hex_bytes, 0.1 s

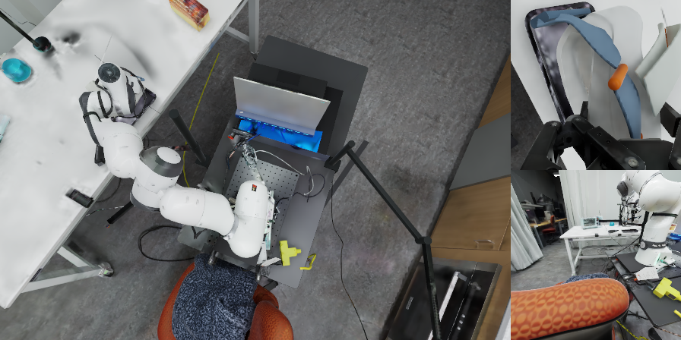R -602 1117 657, -32 89 32, -60 -45 66, 80. Camera 1273, 0 97 25, 100 0 0

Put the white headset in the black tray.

800800800800800800894
